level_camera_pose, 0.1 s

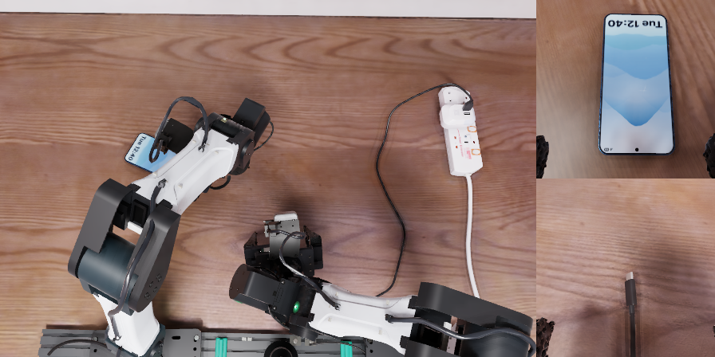R 26 859 180, -8 65 76, 99 -2 12, 92. L -164 824 317, -57 78 26, 42 1 91, 92. Camera 910, 0 95 33, 100 0 0
R506715295492565576599498512092 L459706329443578526542501591092

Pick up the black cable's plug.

R505714295492564576599499512092 L459706330442577526542501591092
